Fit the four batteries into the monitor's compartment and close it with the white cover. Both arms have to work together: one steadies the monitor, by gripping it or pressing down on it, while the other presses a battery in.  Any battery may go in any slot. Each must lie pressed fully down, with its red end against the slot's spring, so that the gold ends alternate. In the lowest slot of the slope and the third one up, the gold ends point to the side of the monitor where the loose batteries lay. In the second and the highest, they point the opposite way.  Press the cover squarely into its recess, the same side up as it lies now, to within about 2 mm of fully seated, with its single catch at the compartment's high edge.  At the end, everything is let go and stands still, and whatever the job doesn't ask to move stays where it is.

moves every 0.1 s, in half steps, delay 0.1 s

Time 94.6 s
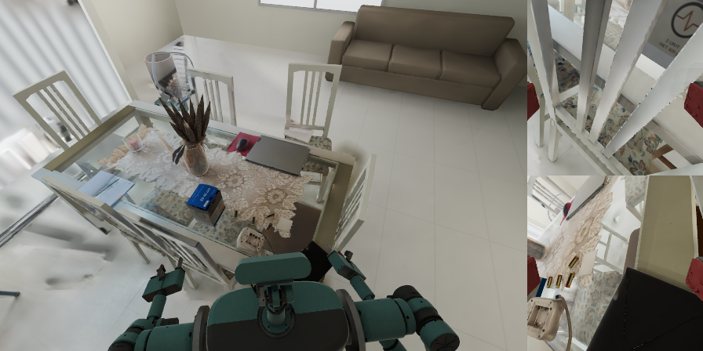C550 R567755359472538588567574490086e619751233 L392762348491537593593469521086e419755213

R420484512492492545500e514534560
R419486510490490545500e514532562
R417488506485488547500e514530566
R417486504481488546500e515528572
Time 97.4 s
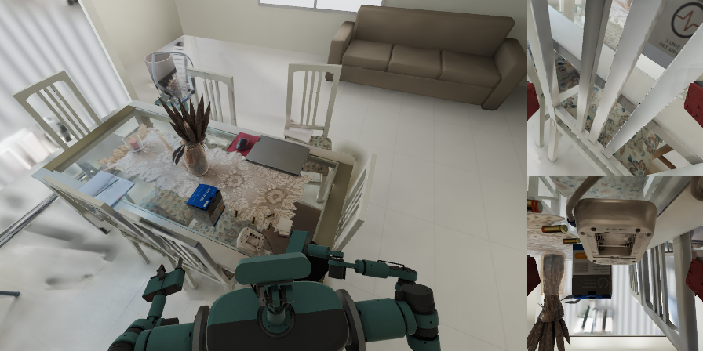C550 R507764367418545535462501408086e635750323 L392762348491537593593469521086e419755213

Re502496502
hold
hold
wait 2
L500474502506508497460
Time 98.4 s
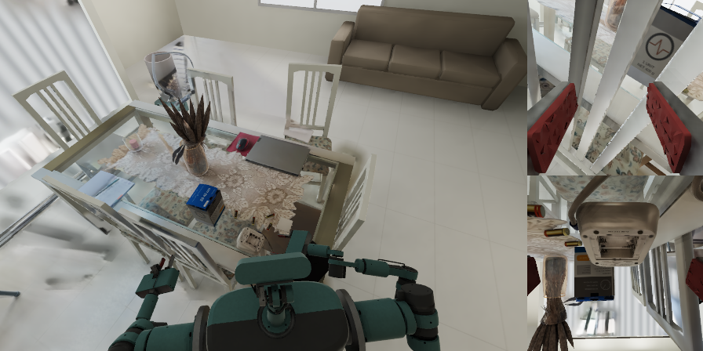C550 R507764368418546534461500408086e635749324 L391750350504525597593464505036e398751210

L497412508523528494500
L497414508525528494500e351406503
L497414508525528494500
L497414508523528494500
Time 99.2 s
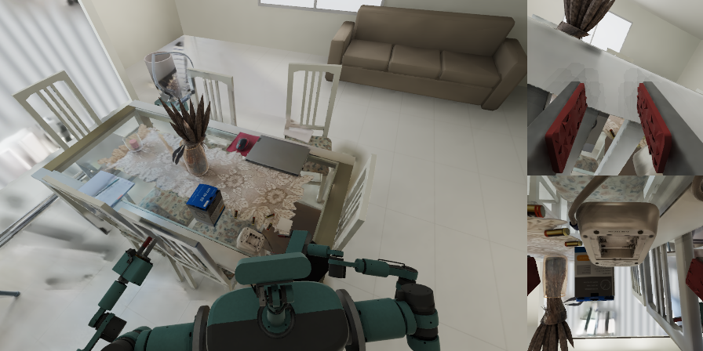C550 R507764368418546534461500408086e635749324 L389711353544486589580460454029e347717216

L497412506525526492500
L495412508525528492500
L495412508525528494500
L497412506525526494500
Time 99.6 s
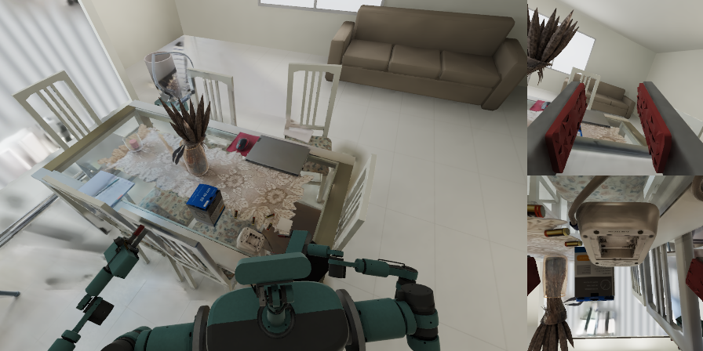C550 R507764368418546534461500408086e635749324 L388692355559468574566466433029e338711228

L495410506525526492500
L495410508525526492500
L495408506527526493500
L495408506525528492500
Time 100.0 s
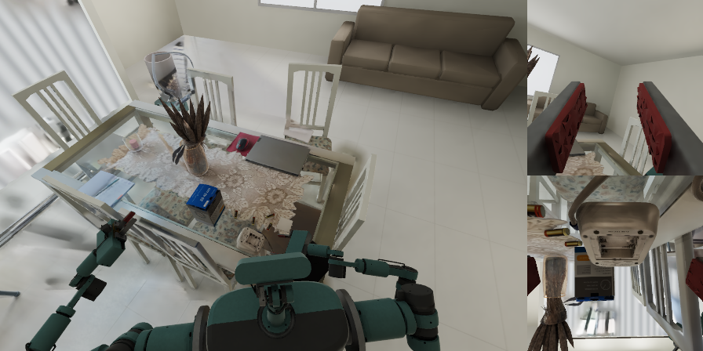C550 R507764368418546534461500408086e635749324 L386672356570452553549478416029e331707244

L495410506525528492500
L495410506525526492500
L495410506525526492500
L495410506525526492500
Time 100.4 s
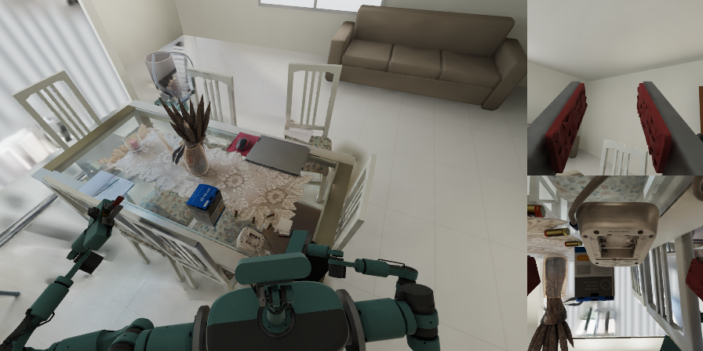C550 R507764368418546534461500408086e635749324 L384653357574439528529492405029e327695263

L497410506525528492500
L497412506525528492500
L497414506525526494500
L497412506525526494500
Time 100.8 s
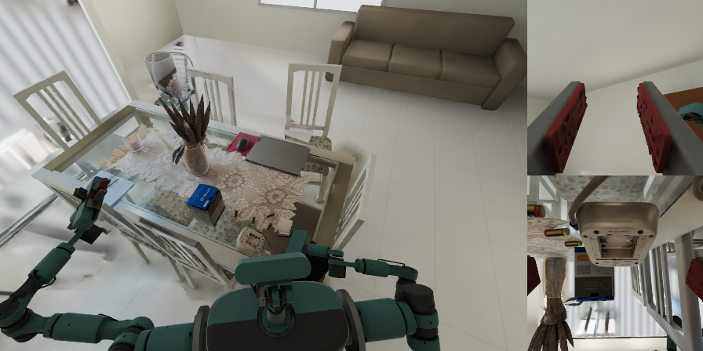C550 R507764368418546534461500408086e635749324 L382633358573432500510510401029e330677284

L495414508523528492500e561424600
L501454506513516495500e539456558
L506490503
hold
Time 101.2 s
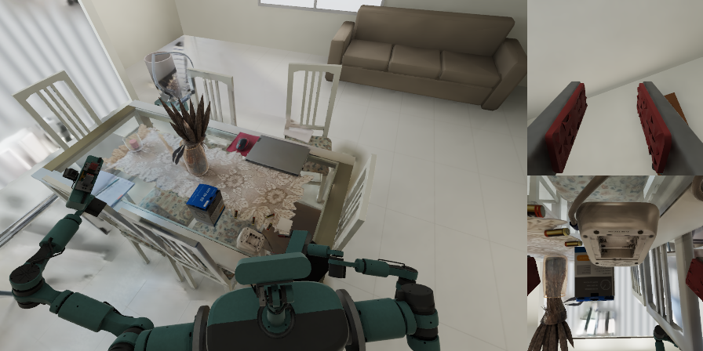C550 R507764368418546534461500408086e635749324 L382619359569430481496522403029e338664300

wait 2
L508502505500500502500e502498502
L528506519499496506500e509492511
L556514540499494512500e520482524
L585526557498492520500e531476537
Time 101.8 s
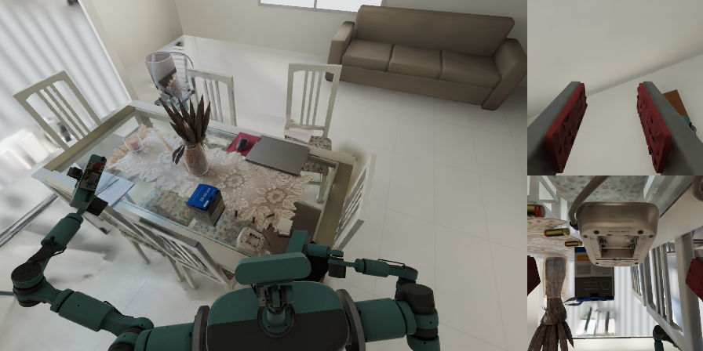C550 R507764368418546534461500408086e635749324 L386621362571432483497522402029e340663302

L612538569497488526500e542470544
L633554577501486532500e555464554
L653574581504486539500e568462561
L667596579508488545500e582464564
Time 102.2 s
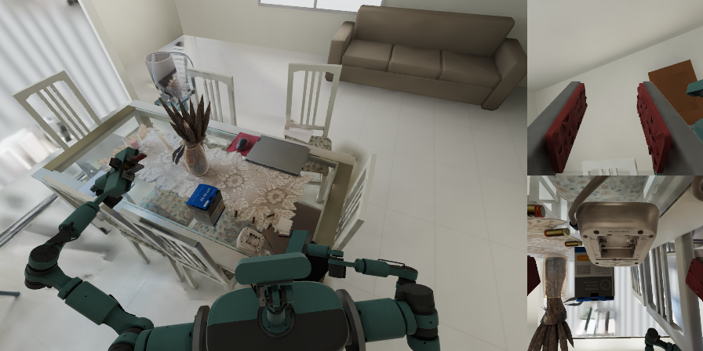C550 R507764368418546534461500408086e635749324 L411631378586449491502522402029e351657312

L676620571513488550500e594466565
L681642564521490556500e608470565
L674664551526496561500e621476562
L663682538532502563500e631484555
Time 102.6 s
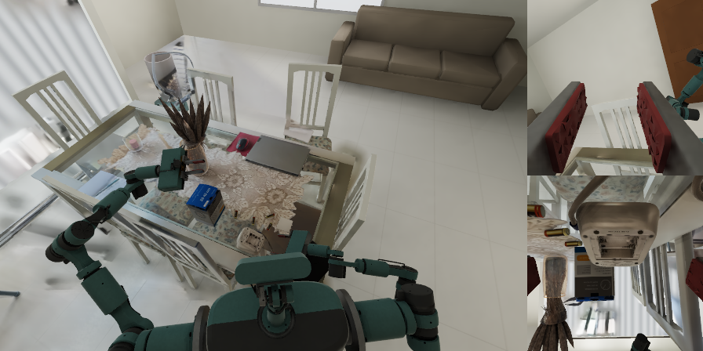C550 R507764368418546534461500408086e635749324 L449658394599488495500536407029e372650326

L648696527538506566500e638492546
L629702515544514567500e641498534
L606704504550522567500e646510524
L585700496552528567500e645516512
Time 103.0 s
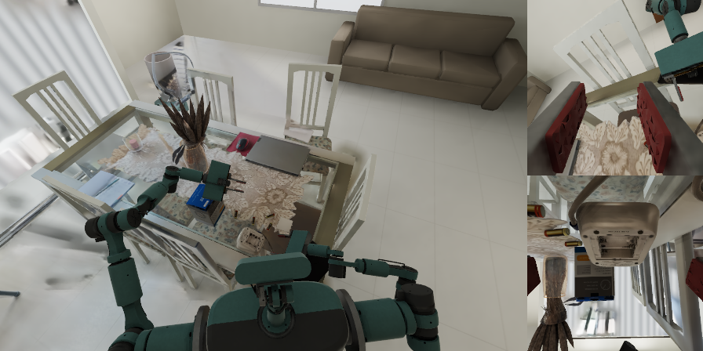C550 R507764368418546534461500408086e635749324 L480701399592539493470557423029e401649335

L565688494552536565500e642526502
L547674493552542561500e637536493
L535658493551546557500e630540483
L527636495549550553500e621546474
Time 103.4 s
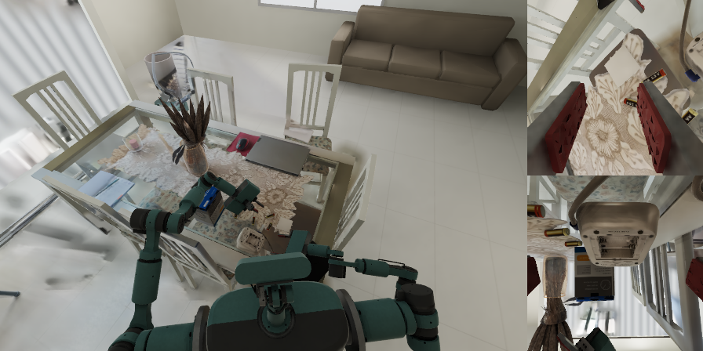C550 R507764368418546534461500408086e635749324 L492741399561579497425556464029e431654335

L520616496545552551500e610546467
L516596498540550546500e596548465
L516580498536548540500e584546462
L516562500531546535500e570542463
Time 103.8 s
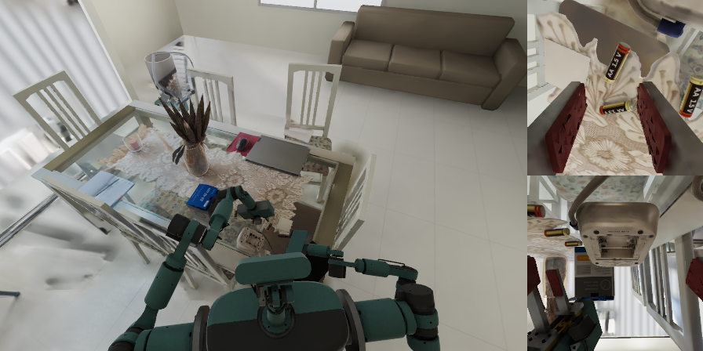C550 R507764368418546534461500408086e635749324 L496765398529595509405528513029e454664329

L514548501525540531500e555538467
L512536499520530522500e543530472
L510524499515522515500e530520479
L508512499507514509500e515514487
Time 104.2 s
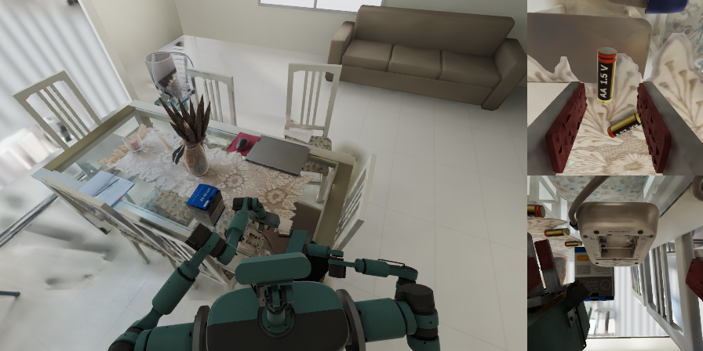C550 R507764368418546534461500408086e635749324 L499775398514597521409504541029e465671322

L502504500502504504500e506506497
hold
hold
hold
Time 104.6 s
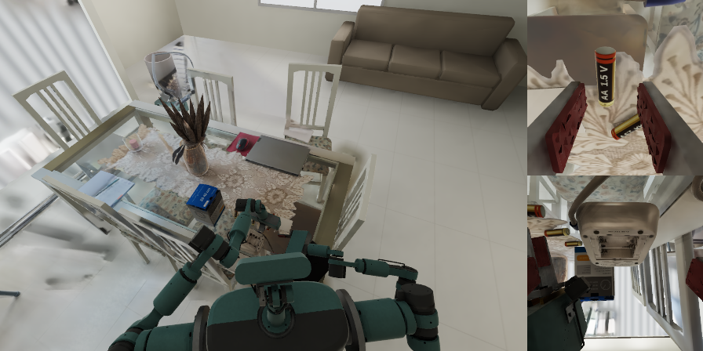C550 R507764368418546534461500408086e635749324 L499775399512597523411500545029e467673321

hold
L506512503500504498500
L510522503
L510524501500504500500
L506514503
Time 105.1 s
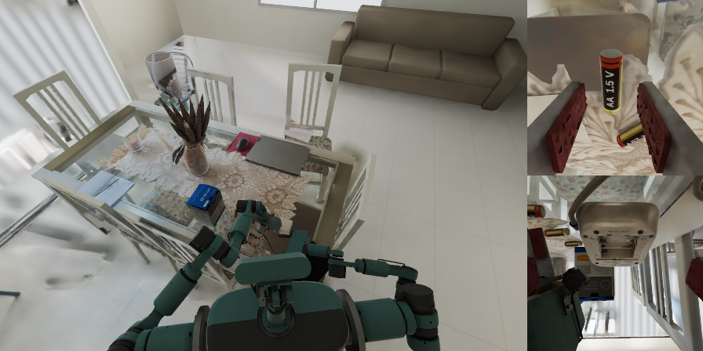C550 R507764368418546534461500408086e635749324 L501778399513597522412501547029e466675322

L502514502
L502518504
L502518502
L502516502e489510511
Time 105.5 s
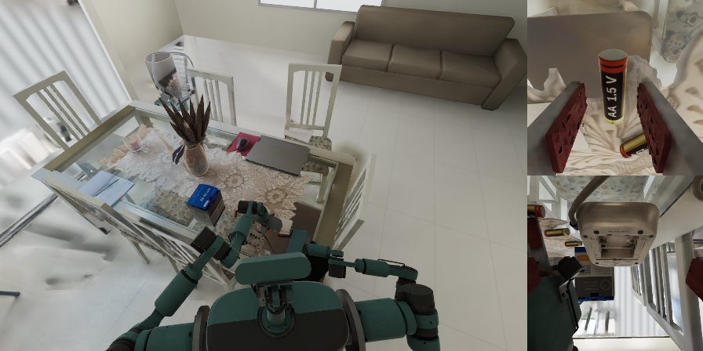C550 R507764368418546534461500408086e635749324 L502782400513597522412500548029e466679323

L500510502e489502511
L498504500500500500479
L500500500500500500479
L500500502500500500493
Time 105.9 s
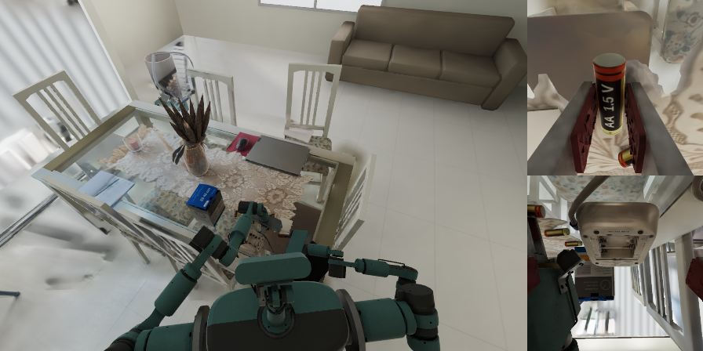C550 R507764368418546534461500408086e635749324 L501783400513597523412500548014e465680325

L500500500500500500494
L500500500500500500494
L500500500500500500494
L500492500
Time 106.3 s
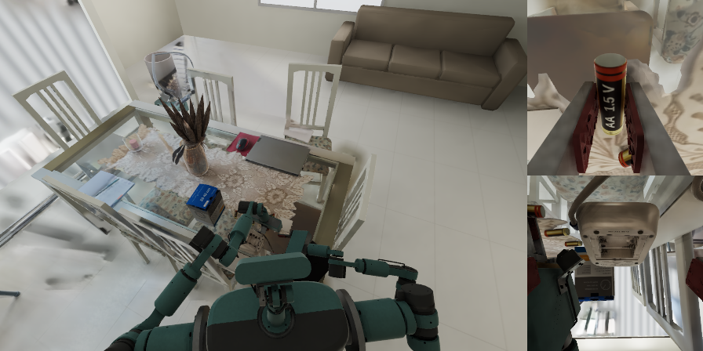C550 R507764368418546534461500408086e635749324 L502783400513597523412500548014e465680325

L502482500
L502466500
L500454500
L500472502
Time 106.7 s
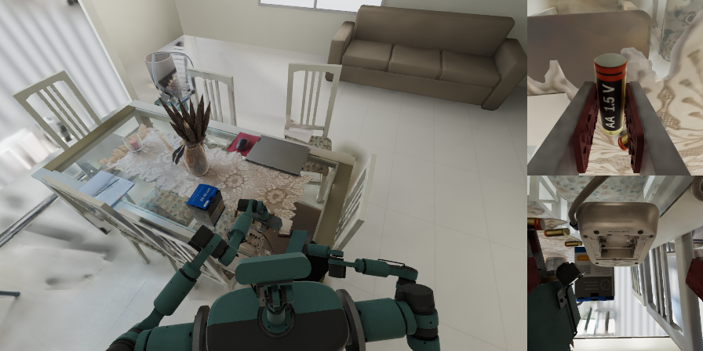C550 R507764368418546534461500408086e635749324 L501778400512597523412500548014e465677324

L500492502
hold
hold
L498500496e500496498
L495496487498498498490e501484494
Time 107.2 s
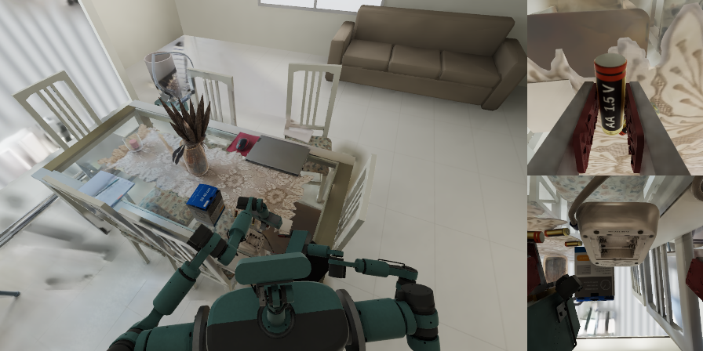C550 R507764368418546534461500408086e635749324 L501776400512597523412500548014e465674323

L492490477496498496490e503470488
L487488469494496495490e504460482
L482486460494494495490e504452478
L477484449494494495490e505446472
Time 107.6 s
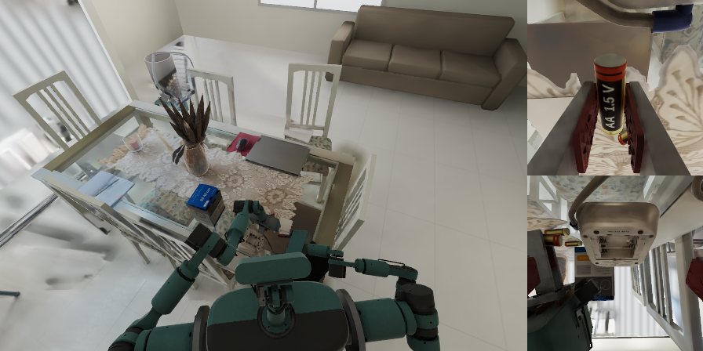C550 R507764368418546534461500408086e635749324 L499775394515597519411504545014e465667320

L473484445494494495490e505444466
L467486443496492498490e506448464
L467488445498492500490e506454464
L469490451498494502490e505462468
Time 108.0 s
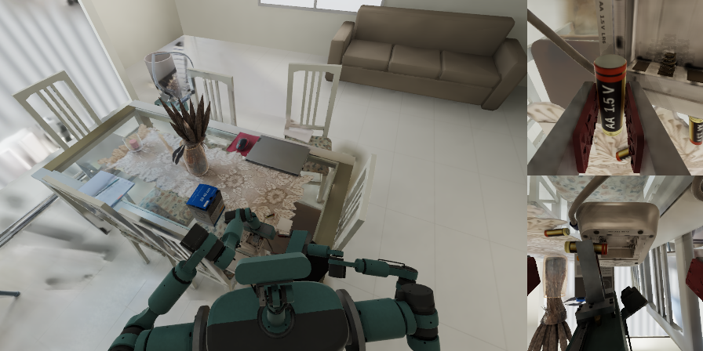C550 R507764368418546534461500408086e635749324 L493772381516597516409509541014e466657314

L474492461e503472474
L484494478500498500490e502484484
L495496493e501494494
hold
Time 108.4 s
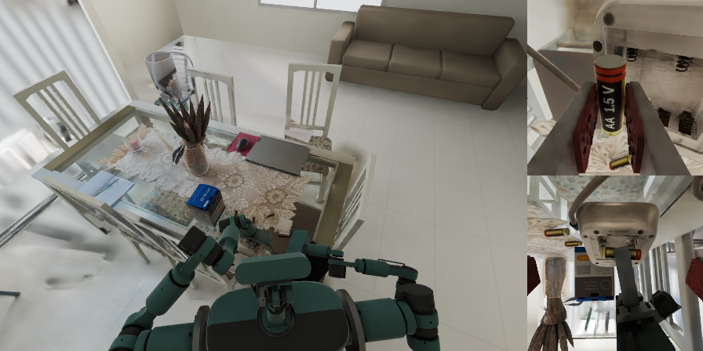C550 R507764368418546534461500408086e635749324 L488771374515598515408509538014e467651309

hold
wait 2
L498504500
L498506502
L498506502498500502490
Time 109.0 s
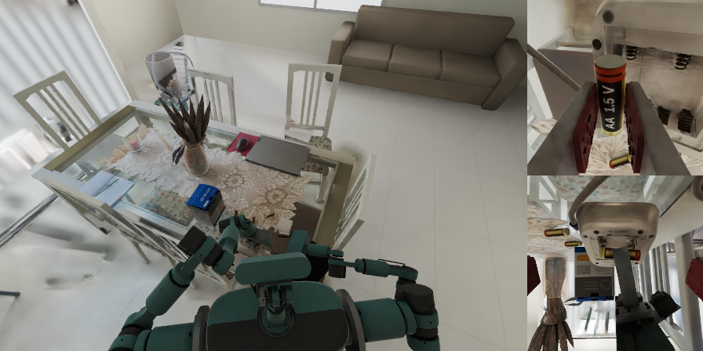C550 R507764368418546534461500408086e635749324 L488771374515598515408509538014e467651309

L496506500
L496506500e487496513
L496506502e485496515
L498504502
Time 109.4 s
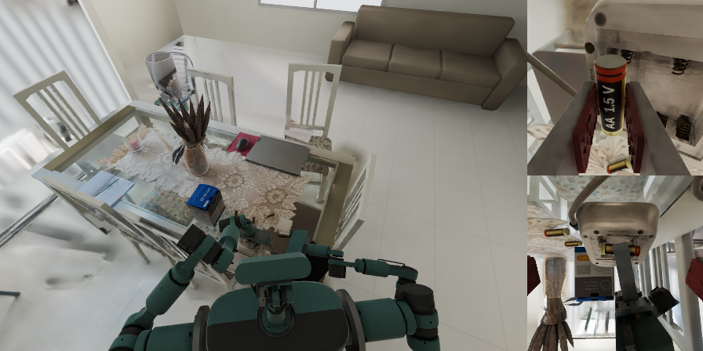C550 R507764368418546534461500408086e635749324 L487773374515598515408508538014e466652311

L498504500498502500490
L496506502
L496506502
L498506500498500502490
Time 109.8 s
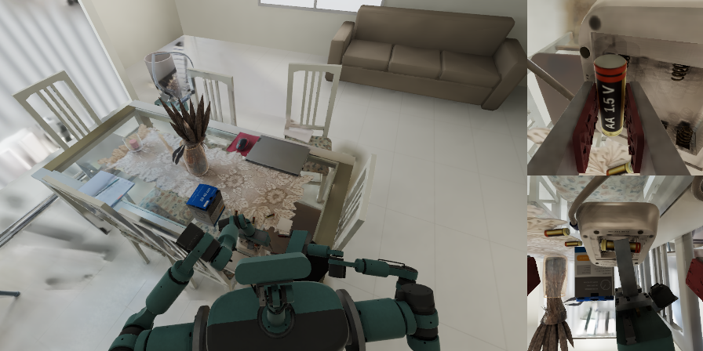C550 R507764368418546534461500408086e635749324 L487774374515598513408509539014e465652312

hold
Le491496505
Le491494505
hold
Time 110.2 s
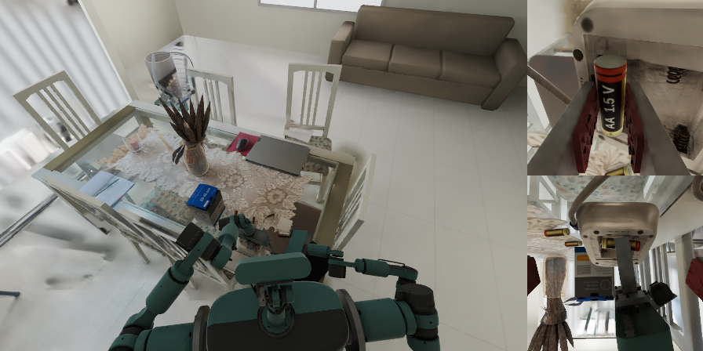C550 R507764368418546534461500408086e635749324 L486774374514598513408508539014e465653313

hold
hold
L500500500500500500514
L500500500500500500506
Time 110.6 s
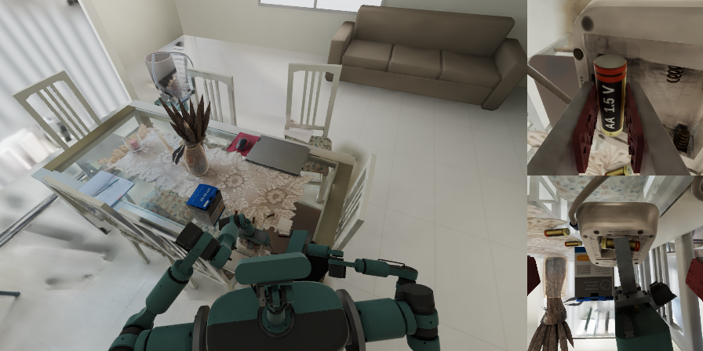C550 R507764368418546534461500408086e635749324 L486774375514598513408508539017e465653313

hold
hold
hold
hold
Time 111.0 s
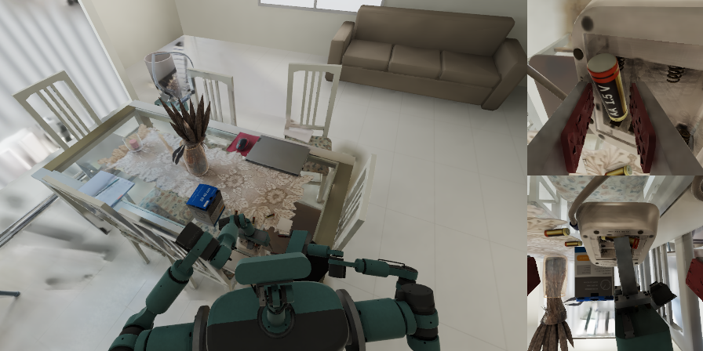C550 R507764368418546534461500408086e635749324 L486774375514598513408508539020e465652313

hold
L506480497
L513462495
L508472499500500500480
L502488500500500500480
L500498500500500500495
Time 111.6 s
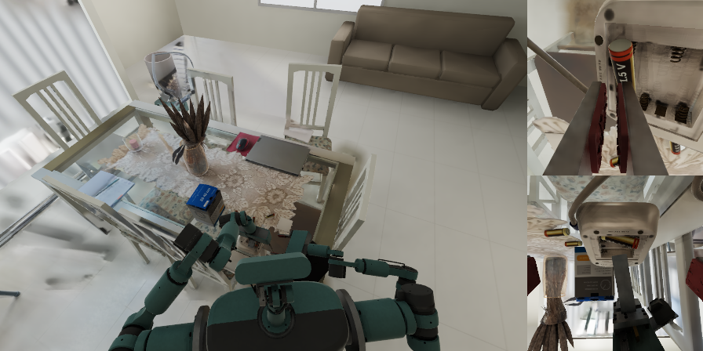C550 R507764368418546534461500408086e635749324 L488769374514598513408508539003e465650311

hold
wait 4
R477508512e473510505
R422526533e418528516
R380532536e377534520
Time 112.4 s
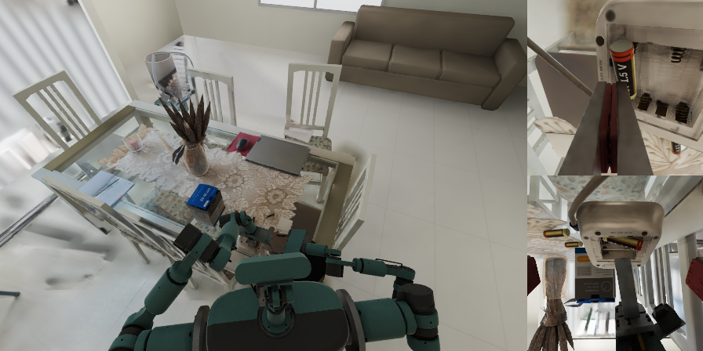C550 R503767370418546535461500408086e631751324 L488769374514598513408508539000e465650311

R397522522e396522512
R455506506e455508504
R492500499
hold
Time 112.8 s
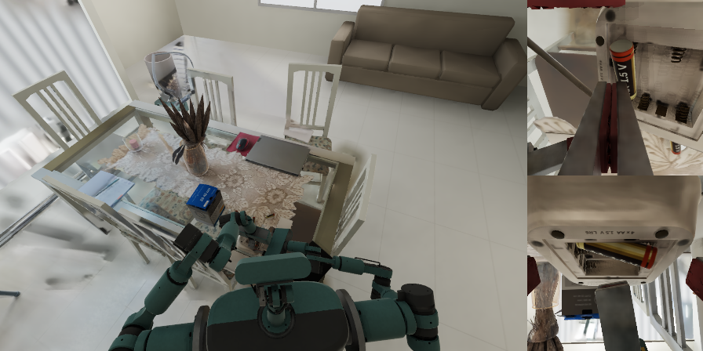C550 R487771374418546534461499408086e615755327 L488769374514598513408508539000e465650311

hold
hold
R500502502500498500484
R498506502500498500484
R498506500500498500494
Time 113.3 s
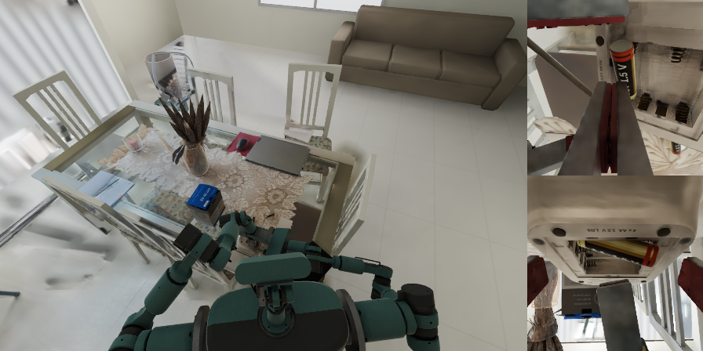C550 R487771375418546534462500408074e615754327 L488769374514598513408508539000e465650311

hold
R500504500
R500506502
R500506502
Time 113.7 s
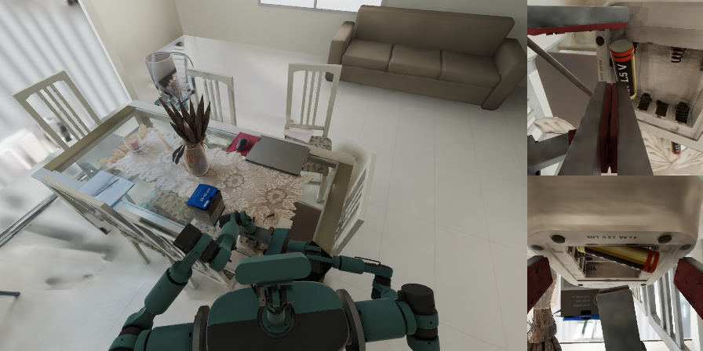C550 R487772375418546533462500407071e615754327 L488769374514598513408508539000e465650311

R498504500
R500504500
R502506498
R502506498
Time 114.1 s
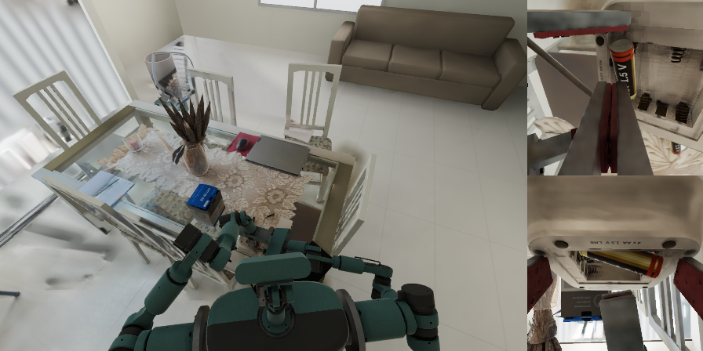C550 R487772375418546533462500407071e615754327 L488769374514598513408508539000e465650311

R500506500
R500506500
R502508498
R500500500
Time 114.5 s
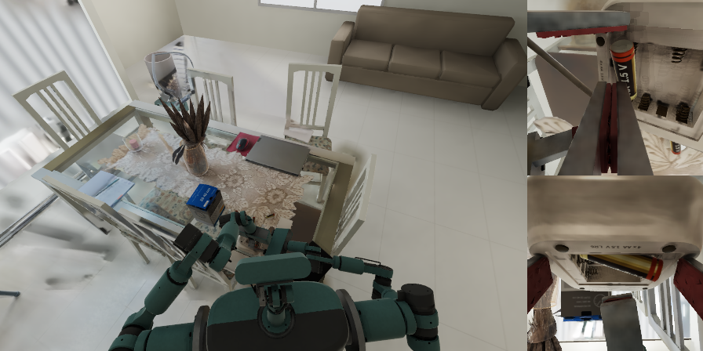C550 R487773375417545534463500407071e615755327 L488769374514598513408508539000e465650311

R500500500
hold
hold
R500504500
R502506500
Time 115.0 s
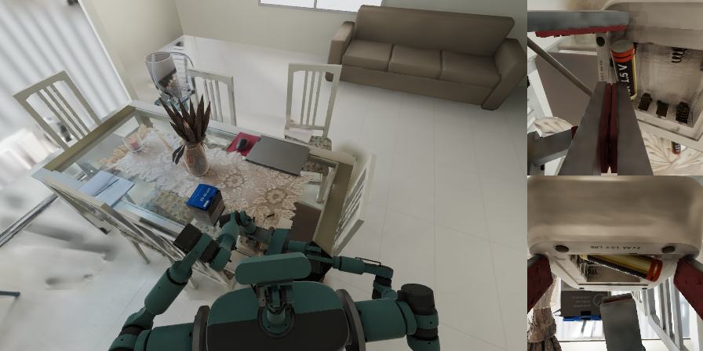C550 R487773375417545533463501407071e615755327 L488769374514598513408508539000e465650311

R502504498
hold
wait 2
L498500496
L497500494
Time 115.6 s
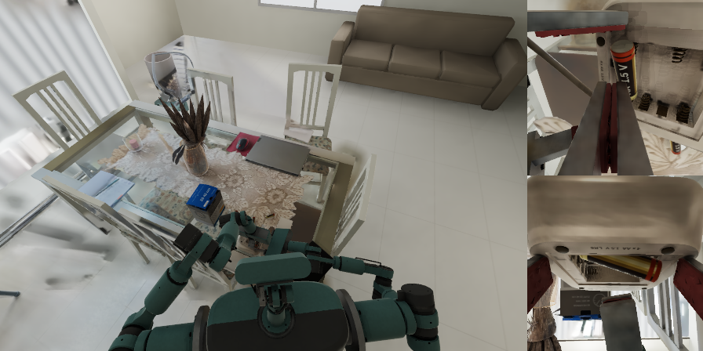C550 R487773375417544534463501407071e616755326 L488769374514598513408509539000e465650311

L497500494
L497500494
L496500496
L496500496
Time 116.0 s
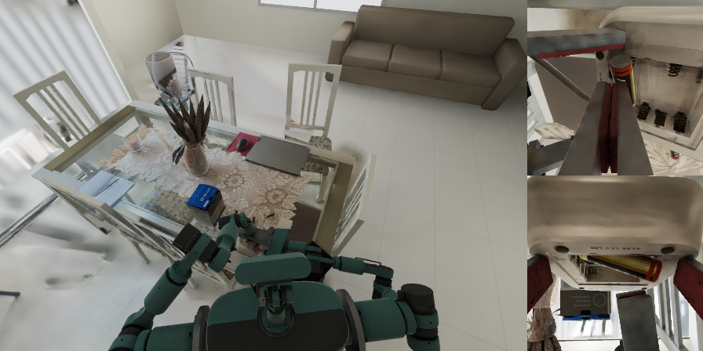C550 R487773375417544534463501407071e616755326 L487769372514598512408508539000e465649310

L497500494
L497500494
hold
L498502498
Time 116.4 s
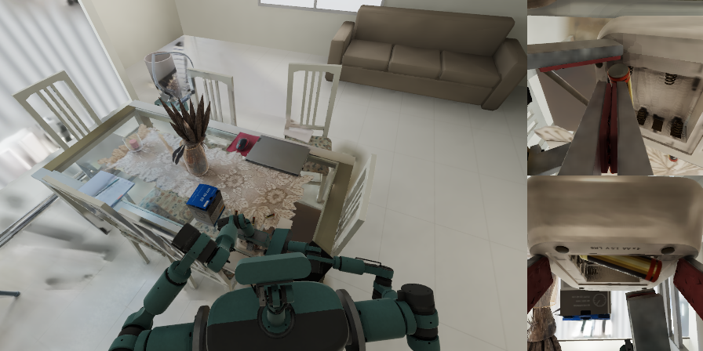C550 R487773375417544534463501407071e616755326 L486769371514598512408508539000e464648310

L496504498
L496504498e489494507
L496504498
L496504498
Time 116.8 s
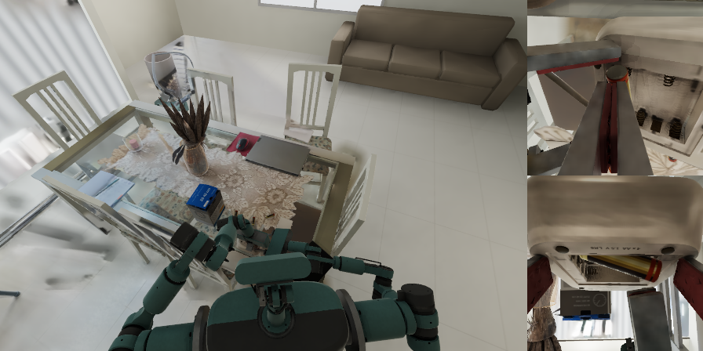C550 R487773375417544534463501407071e616755326 L486770371514598513408508539000e463647311

hold
hold
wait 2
L500504500
L498506502
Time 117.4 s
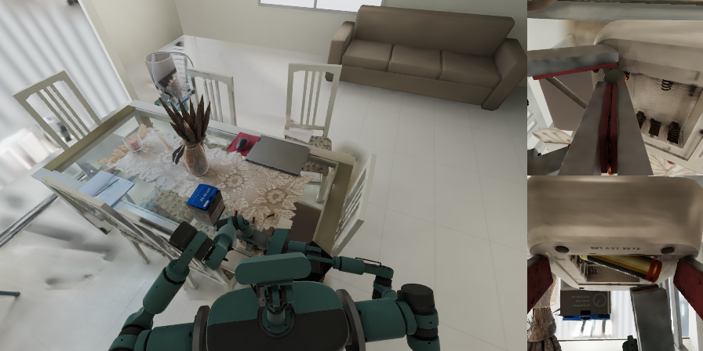C550 R487773375417544534463501407071e616755326 L486770371514598513408508538000e463647311

L498506500
hold
L500502502
L500504504
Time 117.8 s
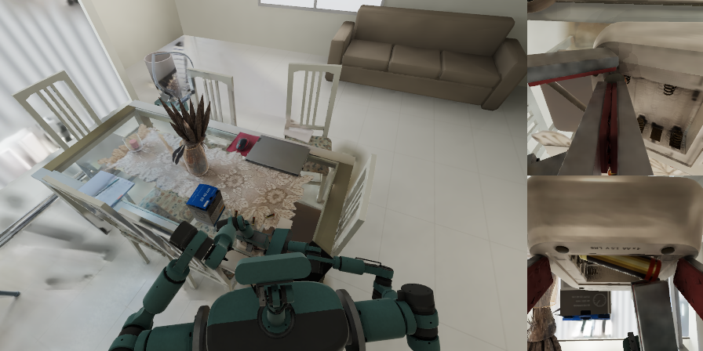C550 R487773375417544534463501407071e616755326 L486771370514598512408509539000e462648312

L500504504
L502504504
L502504504
L500502504
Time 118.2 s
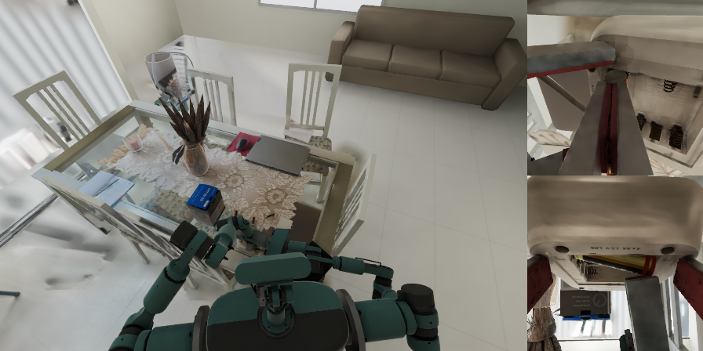C550 R487773375417544534463501407071e616755326 L486772372515598513408509538000e462649312

L500502504
L502504504
L502502502
hold
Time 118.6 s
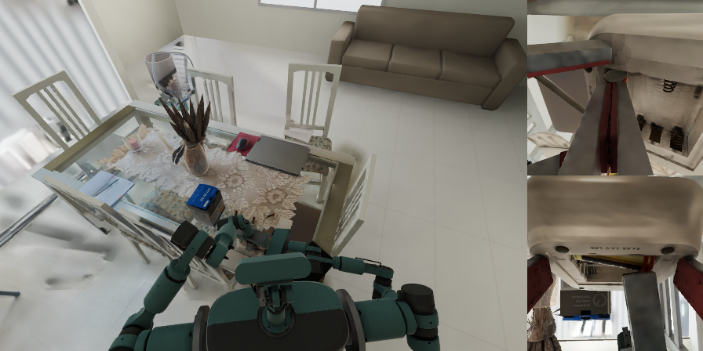C550 R487773375417544534463501407071e616755326 L486772372514598512408508539000e463649313

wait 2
L504500504
L507498509
L507496509
L507498507
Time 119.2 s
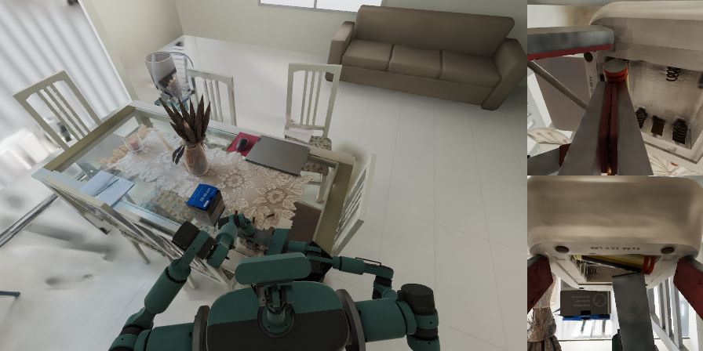C550 R487773375417544534463501407071e616755326 L487772374514598513408508539000e463650313

L502502504
L496506502
L498506502
L496508502
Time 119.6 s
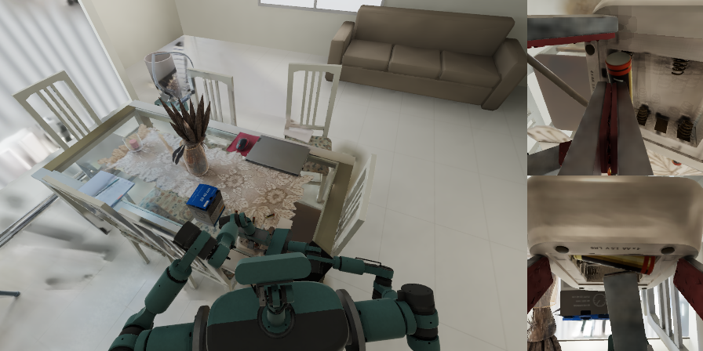C550 R487773375417544534463501407071e616755326 L487772374514598512408509539000e463651313

L496508502
L496506502
L496506502
L498504502
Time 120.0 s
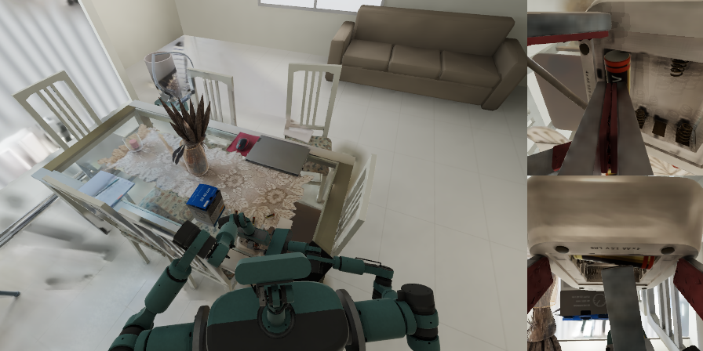C550 R487773375417544534463501407071e616755326 L487773375515598512408509538000e463652314

L498504500
hold
L500502500
L498504500
